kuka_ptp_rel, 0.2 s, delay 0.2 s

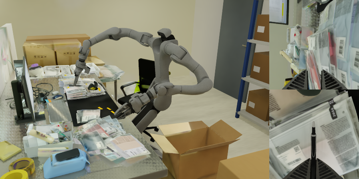R joints 29 -43 -150 -57 -27 43 21, 402 -469 114, 32 -12 -94, 35 94 0, 7. L joints 131 29 -16 -142 57 15 -31, 226 334 136, 90 -1 -44, -44 -6 -90, 24. Base. Camera 615 1715 841, -33 -88 -34, -94 35 0

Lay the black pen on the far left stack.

R: PTP_REL {A1 -0.96, A2 0.35, A3 0.07, A4 0.97, A5 -0.24, A6 0.00, A7 -0.74}
R: GRIP(1.9)
L: GRIP(25.6)
